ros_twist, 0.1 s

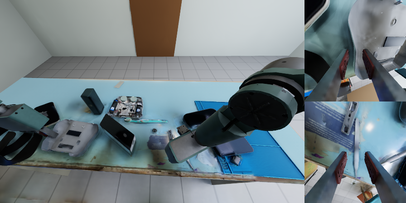R 574 -99 33, 13 6 -99, 41 -91 0, 29. L 621 391 32, -6 -27 -96, -11 -96 28, 22. Base. Camera 466 0 403, 65 2 -76, 1 -100 -2

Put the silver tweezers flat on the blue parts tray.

right_twist: {linear: {x: -0.007, y: -0.006, z: -0.062}, angular: {x: 0.00, y: 0.00, z: 0.00}}
right_gripper: {position: 0.028}
left_twist: {linear: {x: 0.006, y: 0.024, z: 0.106}, angular: {x: 0.00, y: 0.00, z: 0.00}}
left_gripper: {position: 0.022}
cmd_vel: {linear: {x: 0.000, y: 0.000}, angular: {z: 0.00}}
